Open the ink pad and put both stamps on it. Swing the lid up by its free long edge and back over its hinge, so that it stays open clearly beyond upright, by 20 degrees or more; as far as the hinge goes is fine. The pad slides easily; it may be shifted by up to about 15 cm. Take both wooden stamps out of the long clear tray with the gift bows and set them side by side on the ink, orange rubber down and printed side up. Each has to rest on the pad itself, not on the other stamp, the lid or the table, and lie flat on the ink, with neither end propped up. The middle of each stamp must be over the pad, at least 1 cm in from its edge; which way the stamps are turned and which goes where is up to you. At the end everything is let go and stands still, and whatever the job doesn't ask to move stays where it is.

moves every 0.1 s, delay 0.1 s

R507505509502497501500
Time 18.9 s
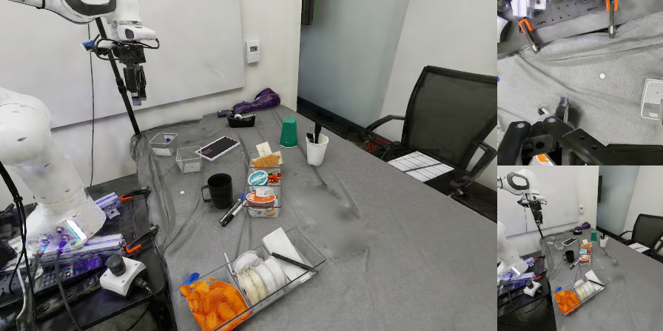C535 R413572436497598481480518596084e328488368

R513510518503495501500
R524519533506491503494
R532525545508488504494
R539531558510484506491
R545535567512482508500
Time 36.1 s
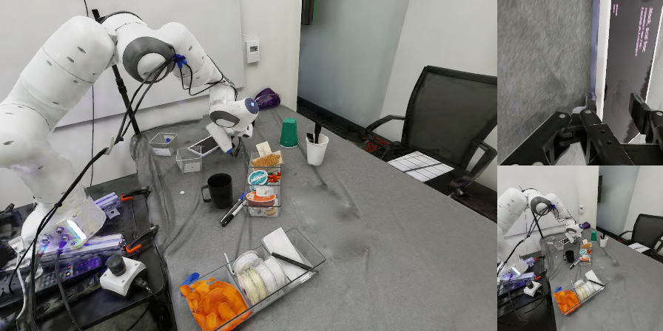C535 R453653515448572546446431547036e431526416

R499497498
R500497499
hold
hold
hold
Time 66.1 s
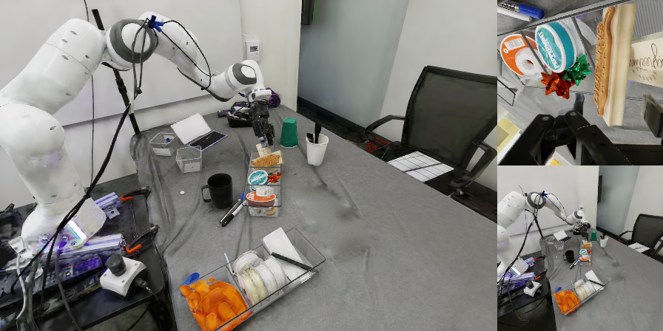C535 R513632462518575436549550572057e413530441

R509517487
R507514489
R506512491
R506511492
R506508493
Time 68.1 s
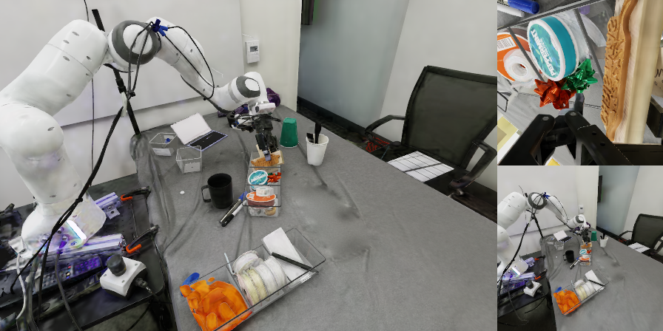C535 R516640453518575436548550572057e415531439

hold
R501499502
R501499502
R501499502
hold
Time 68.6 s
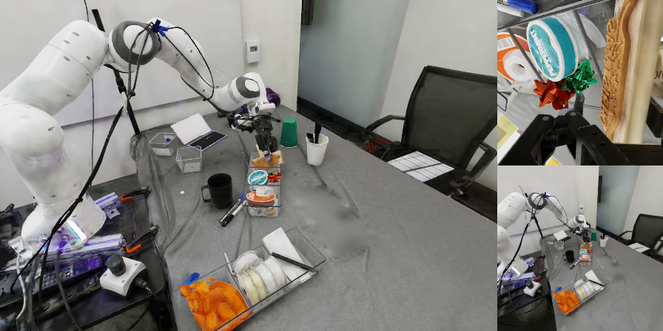C535 R516641454519574436547551572057e415532440

hold
hold
hold
hold
hold
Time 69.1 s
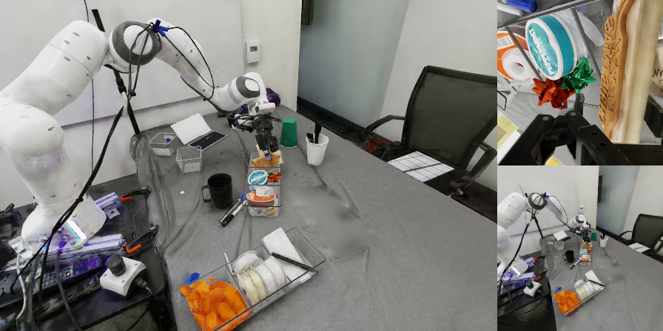C535 R516641454519574436547550572057e415532440

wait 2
R499500499500500500460
R499500499500500500460
R499500499500500500460
R499500499500500500460
R499500499500500500463
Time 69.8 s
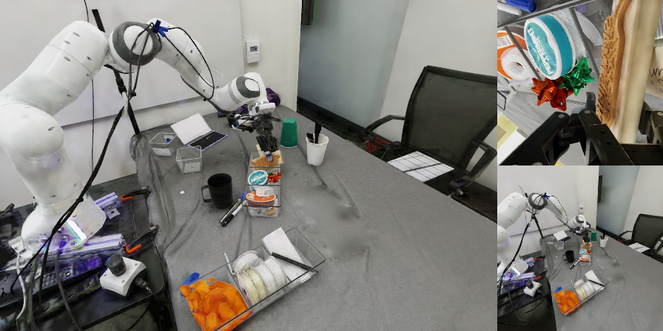C535 R517640454519574436547550572032e415532440

R498500498500500500472
R498500498500500500475
R498500498500500500475
R498500498500500500475
R498500498
R498500498
R498500498
R498500498
R498500498
R498500498
R498500499
R498500499
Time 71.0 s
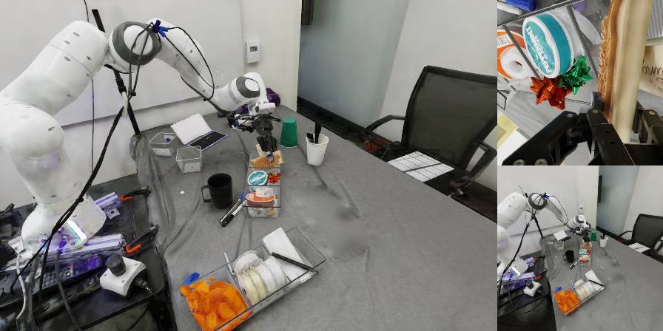C535 R517640454519574436547550572025e415532440

hold
hold
hold
hold
hold
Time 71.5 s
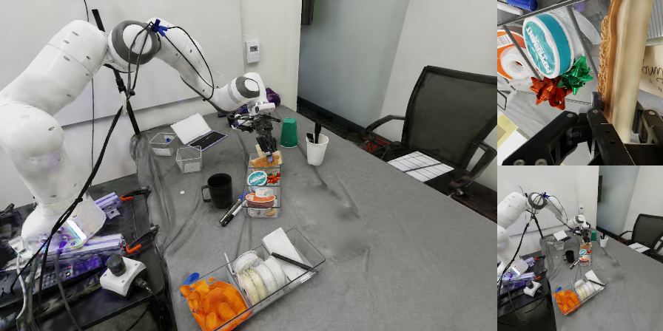C535 R516640454519574436547550572025e414531440

hold
R500490502
R500479504
R500463505
R500448506
R498435506500500501490
R496428506501499502490
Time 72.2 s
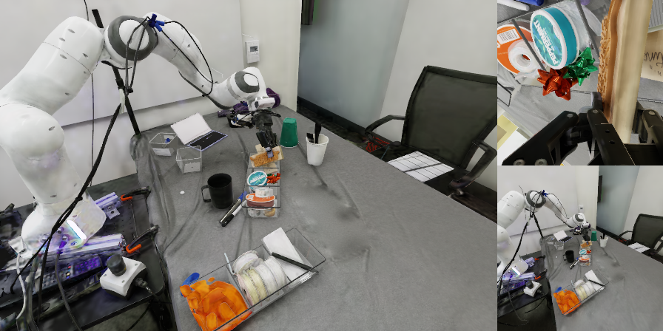C535 R516632455520575436548549573025e412526438

R482439518507492506490
R469454530512486510490
R456473541517481513490
R449488549521479515490
R446496552524478516490
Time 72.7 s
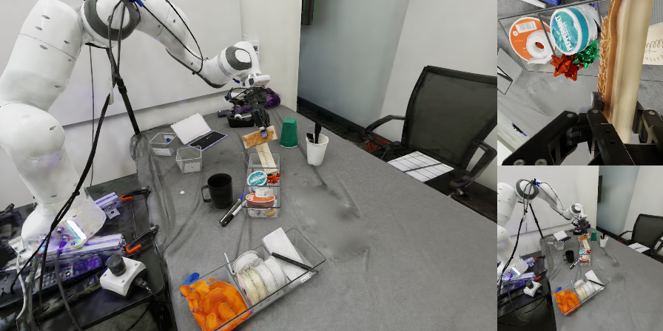C535 R507617466521584450531543585025e406512432

R447498551525478516490
R450497550525478516490
R453494549525478516490
R456493549525478516490
R458492550526478515490
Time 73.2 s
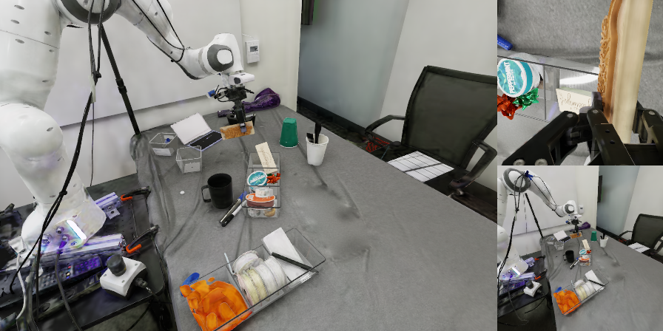C535 R487620483513597478501523597025e401501425

R459492550526478515490
R460492551526478515490
R461492551525478514490
R463492553526478514490
R464492554526479514490
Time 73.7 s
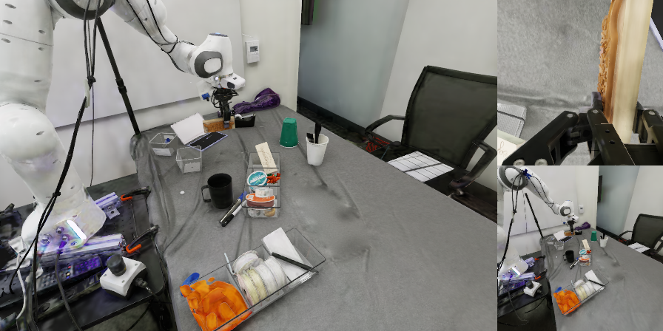C535 R464621503491599510468487594025e402497419

R465492555526479514490
R467494557526479514490
R469496559527479514490
R470497562527480515490
R472496565528480516490
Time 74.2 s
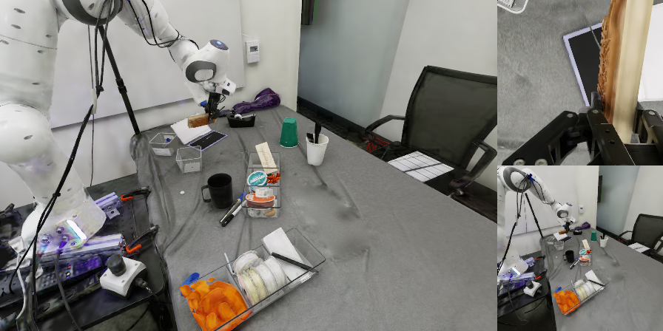C535 R445622518470591529450459576025e405499418

R477494563526482516490
R481492561525483516490
R492490552521488513490
R501488544518491511490
R511486534514496508490
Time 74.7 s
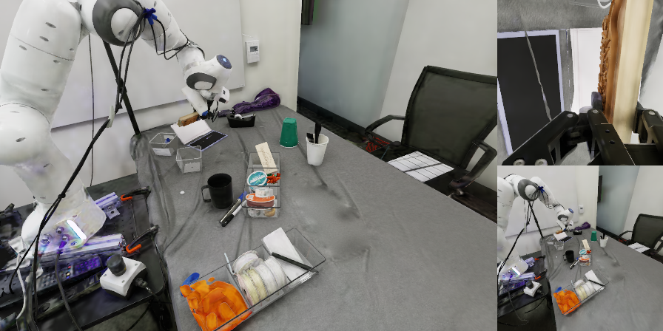C535 R429624532448577538442436551025e414508421

R517484526510499506490
R520483521508501505490
R520483518507502505490
R519483517507502505490
R519484516507502504490
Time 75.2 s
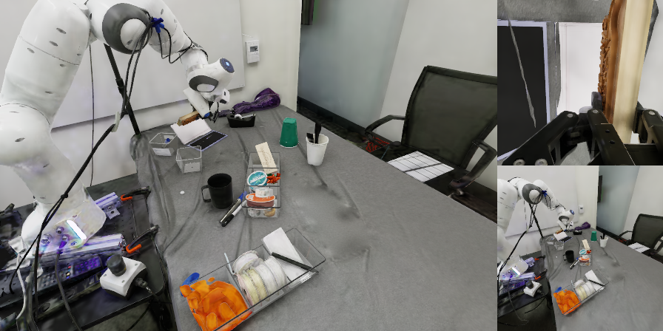C535 R428624536444573539443432546025e417512422

R519486515506502503490
R518489513505502502490
R513491511503501501490
R507493508
R502496505
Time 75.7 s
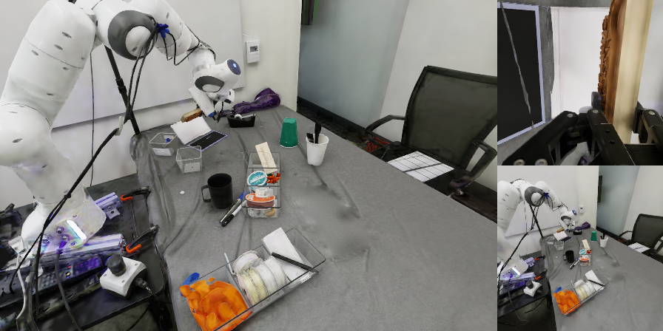C535 R432622539442569544446427543025e419514421

R499498502
R498500499
R499501498
R499502497
R499502497
R499502497
R500502497
R500502497
R500502497
R500501497
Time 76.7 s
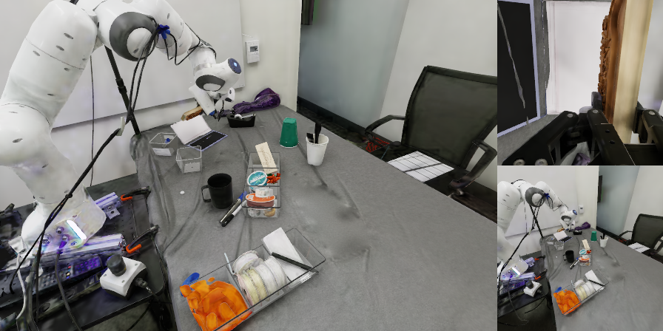C535 R432621541442568544446427542025e420515422

R500501497
R500500498
R500500498
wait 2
R500510498
R501521498500501498490
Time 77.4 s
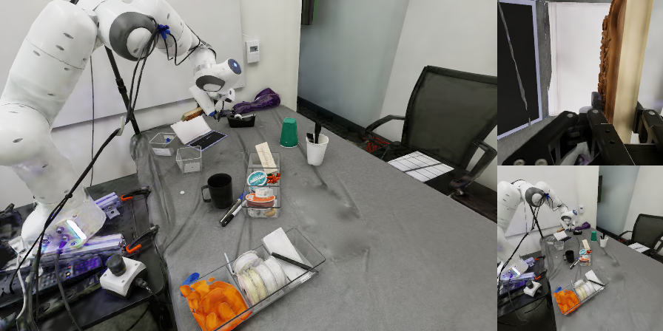C535 R432621540442569544446427543025e420515422

R501535499
R502545501
R502538504
R503542506503499499490
R504545507503499498490
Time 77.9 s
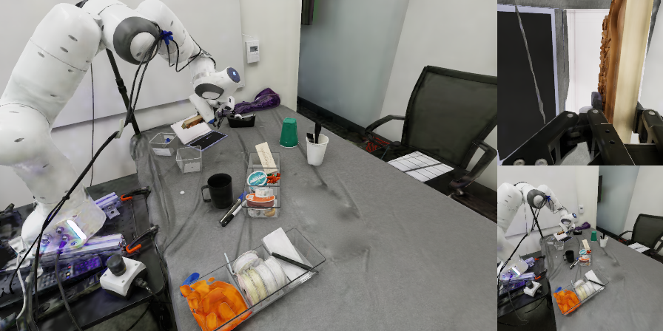C535 R432631538443570543446429545025e421518423

R506543508503499498490
R506541510503500498490
R507536512504500499490
R507531512504499499490
R507526512504499499490
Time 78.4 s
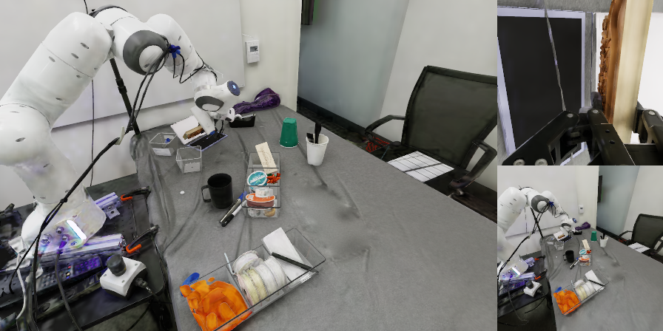C535 R431645536443571542446429546025e424525426

R507522512504499498490
R507516512503499498490
R506512512503499498490
R506509511503500499490
R506507511503500499490
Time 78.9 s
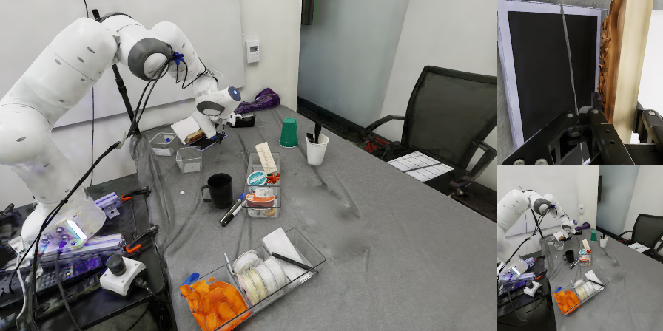C535 R431649537443571542446429545025e425528427

R506508510503500499514
R505508510503500499514
R504508509503500499514
R502506507502499500508
R501503504
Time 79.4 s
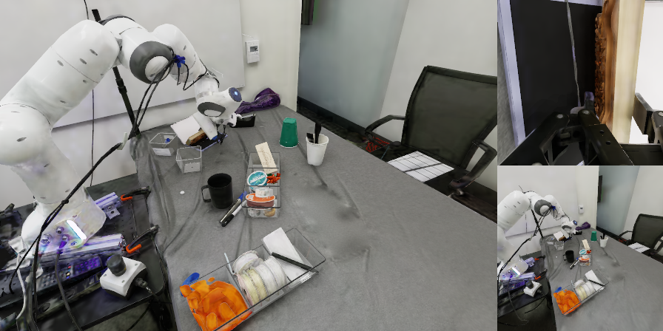C535 R433650538444570544445429544039e425530428

R500500502
R499498501
R498497500
R498497499
R498497498
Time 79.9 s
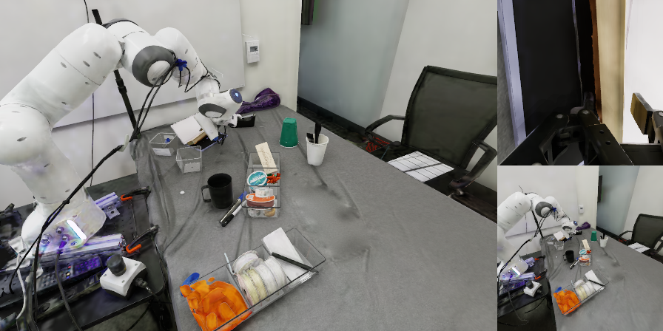C535 R433651540444570544445429543039e426532428

R499498497
R502498495
R505498492
R508498490
R509498489
R510497488500500501509
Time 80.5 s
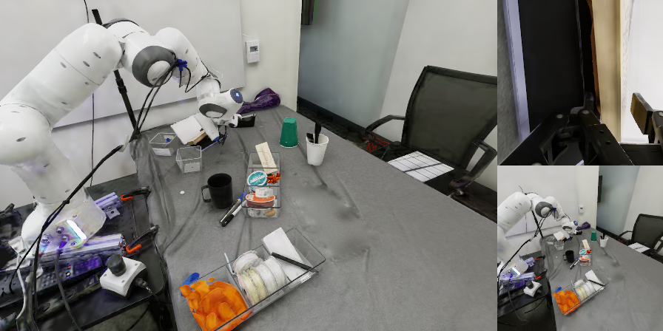C535 R435651539444570545445429543039e426532427

R510497487500499501509
R509497487500499501514
R508496488500499500507
R507496489499499500506
R506496489499499500507
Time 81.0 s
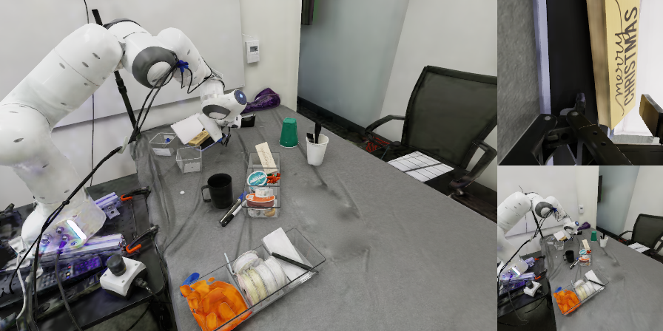C535 R439651536445570545445429543055e428532426

R506495489499499501507
R506495488499499501507
R505495489
R503497490
R501497492
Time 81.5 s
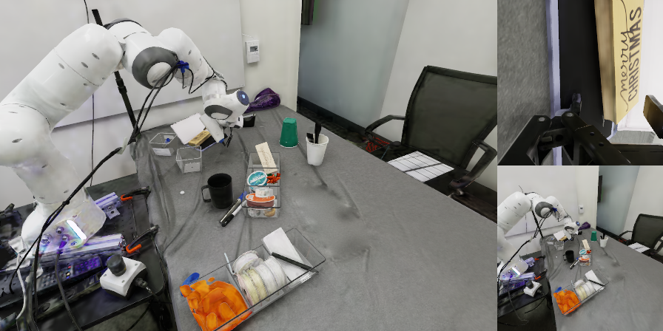C535 R441651535444570546446428543062e428532424

R500497493
R500497493
R500497493
R500497494
R501497495
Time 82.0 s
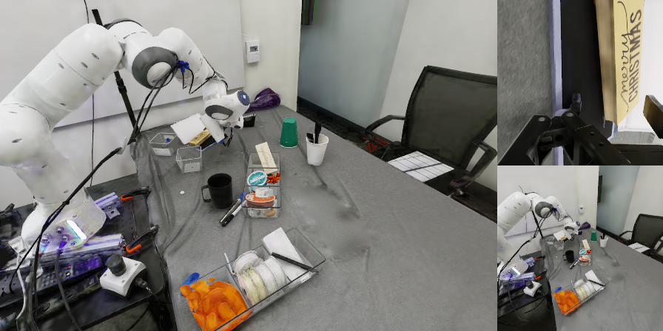C535 R441650534444569545446428543062e428532424

R500498497
R499499498
R498500499
R497501499
R497502499
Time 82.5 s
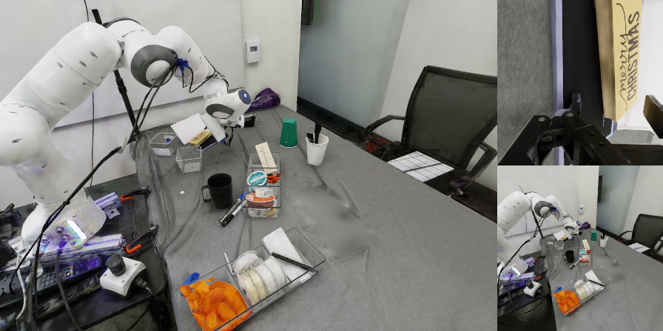C535 R442649533444570545445428543062e428531424

R498501499
hold
hold
hold
hold
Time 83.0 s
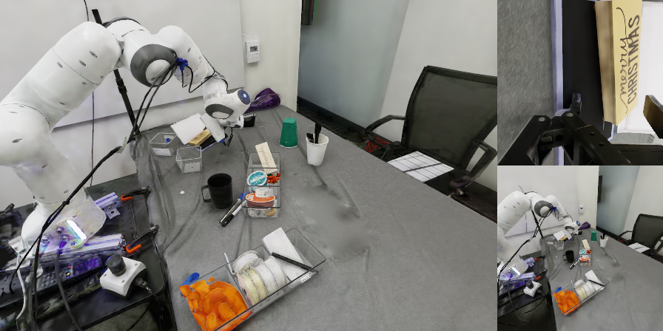C535 R441650533443570544445428543062e428530424

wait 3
R501489500
R502478499
R505460497501500499507
R507445493500500499507
R517440478502497495509
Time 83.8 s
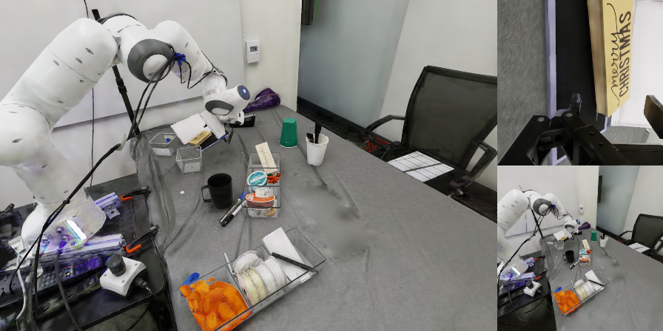C535 R443644533445571544443430542066e427527423

R528441462503494490500
R539455446505490483500
R545469434506486478500
R547480429507484476500
R548486430507484474500
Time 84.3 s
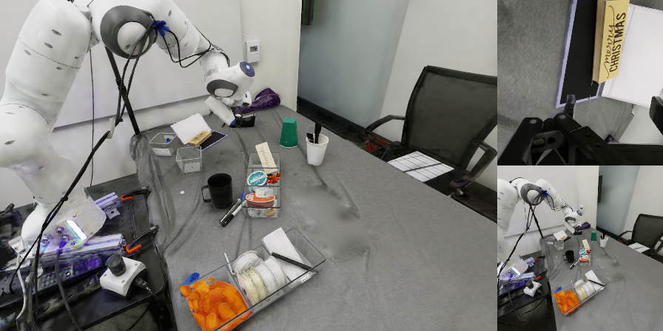C535 R459625517456579544425441530072e422510412

R549487433507484473500
R549487436507484472500
R549485438508484471500
R549484439508483471500
R549483440508483471505
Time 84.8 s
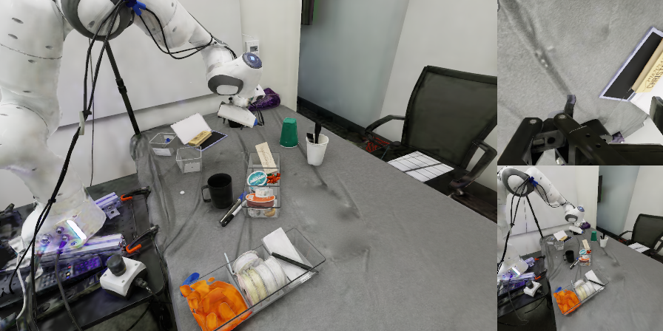C535 R478621495475585546407466511072e418501401

R548483442508483472505
R547483445509484473505
R547482448509484474500
R542483456509486476500
R538484463508488478500
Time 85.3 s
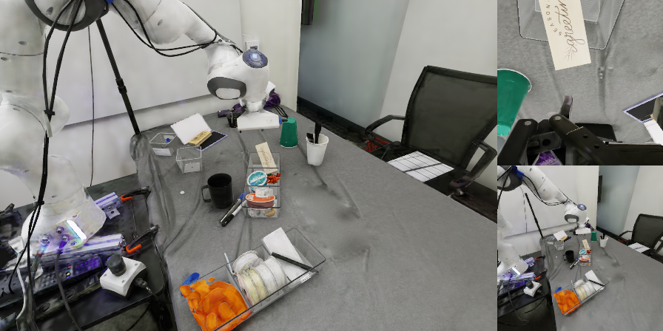C535 R500615468497586551401504488077e415496389

R529487476507491483500
R521489486506492487500
R513491497505495492500
R507493504504497495500
R505494508503499497500
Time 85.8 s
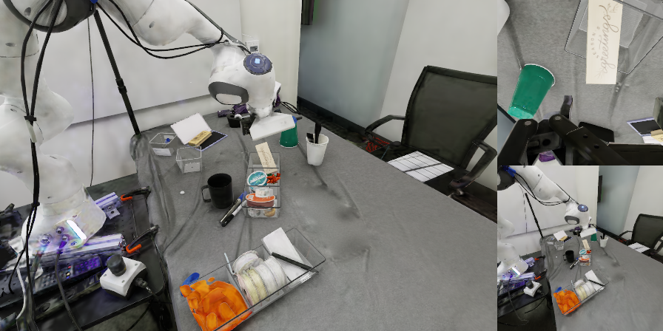C535 R507613458505584554404518480077e414495383

R504495509503499498500
R504495509503500498500
R504495508503500498500
R504496506503500498500
R503498503
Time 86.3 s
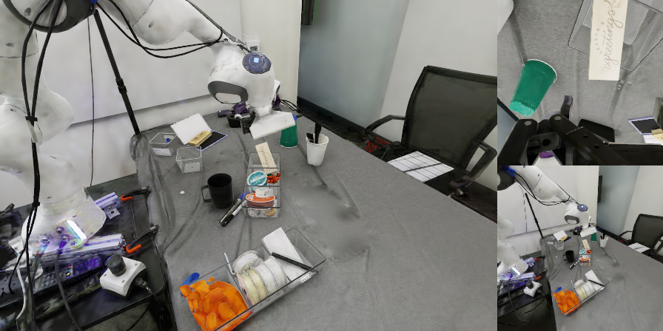C535 R507612460506583555404520480077e414495383

R503501501
R502502501
R502502502
R501502502
R501501502
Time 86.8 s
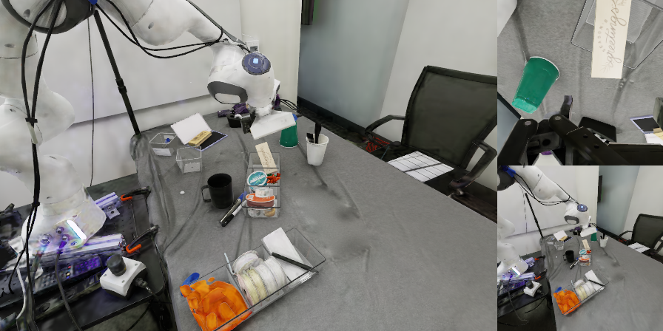C535 R508612460506582557404521480077e414495382

R502500502
R502499501
R502499501
R502499501
R502499501
R502499501
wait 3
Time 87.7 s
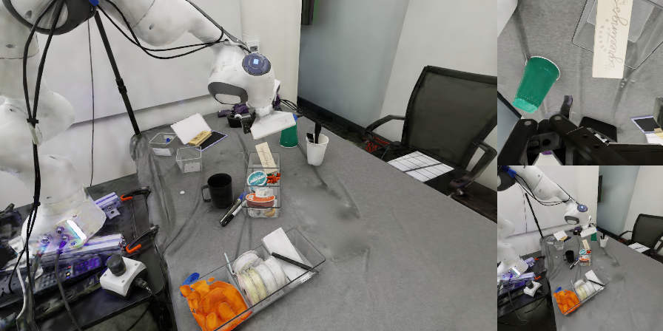C535 R508611461507582557404522480077e416496382

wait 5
R499511504
R500523508499500501500
R500536513
R502545515
R504538511
R505537510498500500500
